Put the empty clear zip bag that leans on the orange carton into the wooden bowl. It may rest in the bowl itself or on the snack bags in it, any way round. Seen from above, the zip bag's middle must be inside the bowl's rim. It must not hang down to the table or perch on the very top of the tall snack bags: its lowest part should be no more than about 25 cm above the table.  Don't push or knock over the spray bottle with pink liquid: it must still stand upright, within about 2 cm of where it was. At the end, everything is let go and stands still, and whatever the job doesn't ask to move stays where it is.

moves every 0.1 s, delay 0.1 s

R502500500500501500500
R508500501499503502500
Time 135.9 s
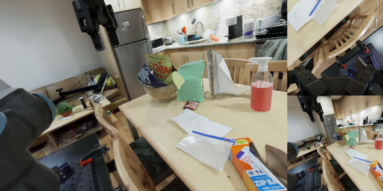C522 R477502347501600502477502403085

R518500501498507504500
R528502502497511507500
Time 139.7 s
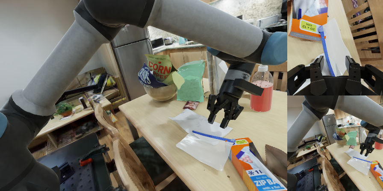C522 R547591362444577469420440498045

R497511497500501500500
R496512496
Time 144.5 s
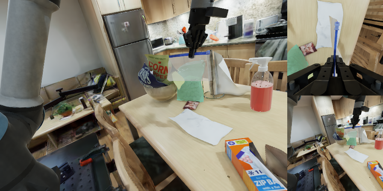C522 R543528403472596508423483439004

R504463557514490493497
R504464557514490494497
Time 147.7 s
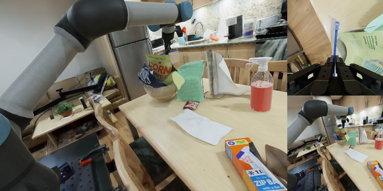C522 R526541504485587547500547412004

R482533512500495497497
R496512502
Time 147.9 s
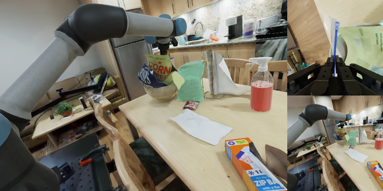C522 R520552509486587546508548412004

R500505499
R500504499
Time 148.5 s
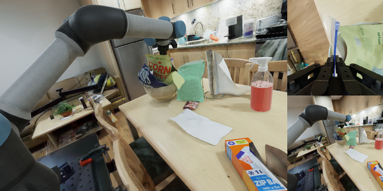C522 R519553509486588546508547412004

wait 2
R500506500
R500512501499500501497
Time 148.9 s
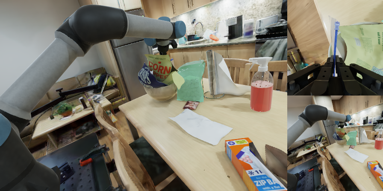C522 R519554509486588546508547412004

R500514501
R500508501
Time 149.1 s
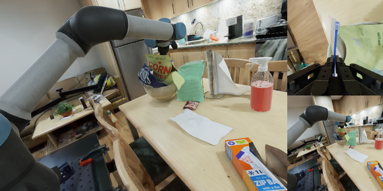C522 R519556509485588545508547412004

hold
R500499500500500500540
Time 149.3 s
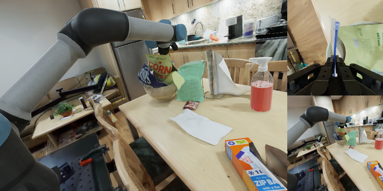C522 R519557509485588545508547412004

R500499500500500500540
R500499500500500500540
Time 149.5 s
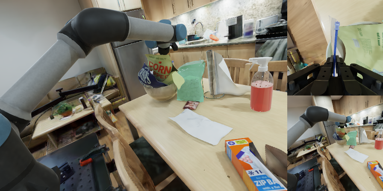C522 R519557509485588545508547412011

R500499500500500500528
R500499500500500500517
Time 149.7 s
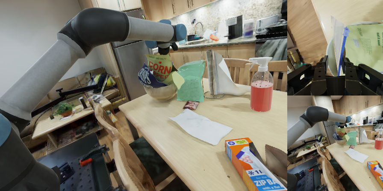C522 R519557509485588545508546412034

R500499500500500500506
hold
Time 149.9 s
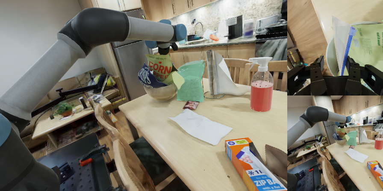C522 R519558509485588545508546412045

hold
hold
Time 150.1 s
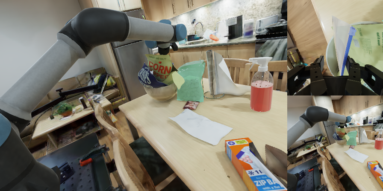C522 R519558509485588545508546412045

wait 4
R501489499500500499507
R501479497500500499507
R502461495500500500519
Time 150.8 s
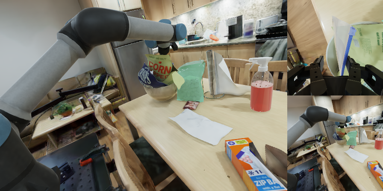C522 R519556509485588545508546412049

R503449493500499500513
R505440491501500500525
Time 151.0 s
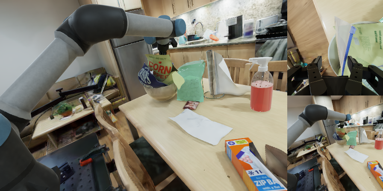C522 R519550508485588544508546411059

R505438490501500499514
R504447491501500499519
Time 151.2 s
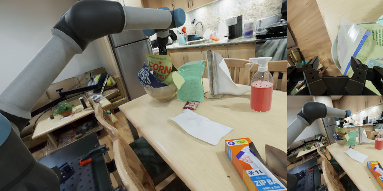C522 R520540507485588544508546412072

R504457493500500499508
R503476496500500500506
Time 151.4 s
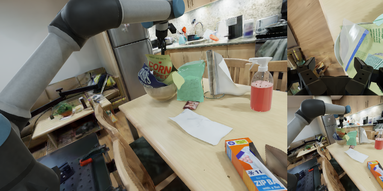C522 R520531505485588545508546412082

R503487498
R502495499
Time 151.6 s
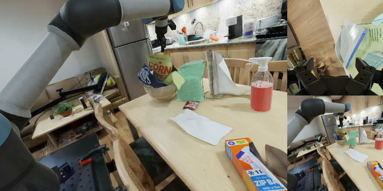C522 R521527505485588544508546411085

R502498499
R502499499
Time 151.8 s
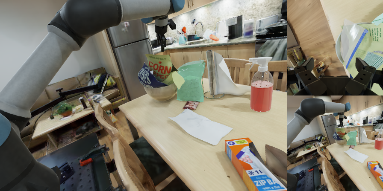C522 R521527505485588544508546412085

hold
hold
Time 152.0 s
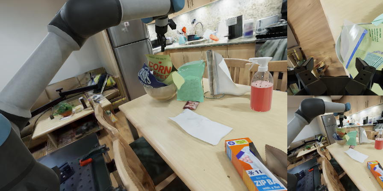C522 R521526505485588545508546412085

hold
hold
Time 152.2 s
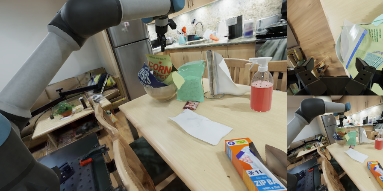C522 R521526505485588545508546412085

hold
hold
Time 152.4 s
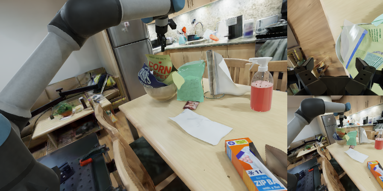C522 R521526505485588545508546412085

hold
hold
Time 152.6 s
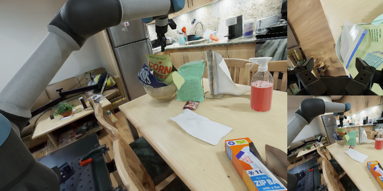C522 R521526505485588545508546412085

hold
hold
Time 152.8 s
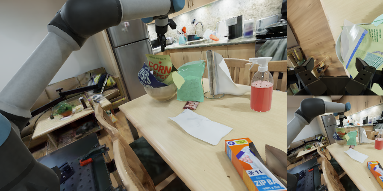C522 R521526505485588545508546412085

hold
hold
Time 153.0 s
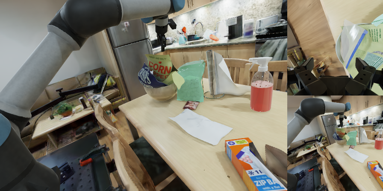C522 R521526505485588545508546412085

hold
hold
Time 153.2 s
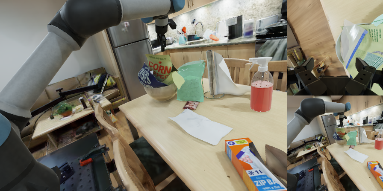C522 R521526505485588545508546412085

done
